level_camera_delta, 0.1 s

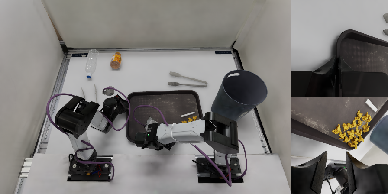R 124 878 298, 34 79 50, 52 -61 60, 36. L -123 924 523, 30 41 86, 79 -62 3, 7. Camera 945, -2 86 52, 100 2 0

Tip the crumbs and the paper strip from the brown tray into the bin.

R494501484493471488501 L500504499499501501493
